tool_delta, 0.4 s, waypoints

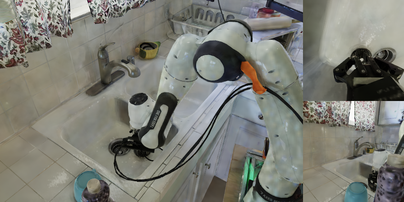R -41 904 752, 2 99 10, -99 1 16, 27. Camera 733, 0 62 78, 100 0 0

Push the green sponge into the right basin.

R497499470500500500499
